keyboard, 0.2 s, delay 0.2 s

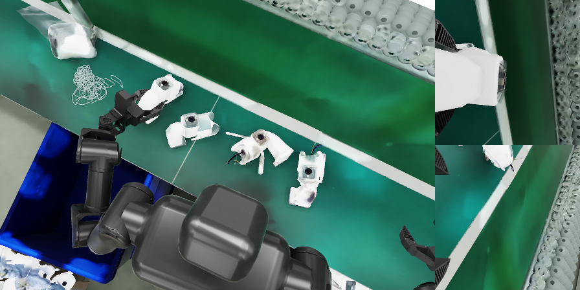R 586 934 -18, -16 58 80, 98 0 20, 94. L -232 1089 423, 59 50 64, 74 0 -68, 64. Camera 1554, 0 98 22, 100 0 0

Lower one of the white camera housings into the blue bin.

L> r11 x41
